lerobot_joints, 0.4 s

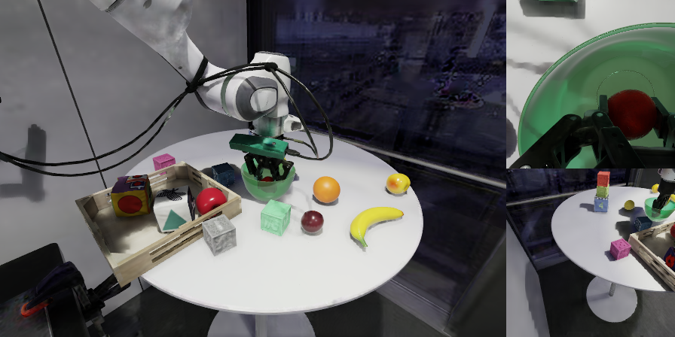R joints -6 39 4 -95 -3 134 -18, 686 -26 23, 0 1 -100, -34 94 1, 43. Camera 259 -419 401, 60 64 -48, 72 -69 -1
{"j1.pos": -6.2, "j2.pos": 39.0, "j3.pos": 4.3, "j4.pos": -94.9, "j5.pos": -3.2, "j6.pos": 133.9, "j7.pos": -18.3, "grip.pos": 49}

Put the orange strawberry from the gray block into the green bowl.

{"j1.pos": -5.9, "j2.pos": 38.4, "j3.pos": 4.0, "j4.pos": -95.5, "j5.pos": -3.1, "j6.pos": 134.0, "j7.pos": -18.3, "grip.pos": 65}
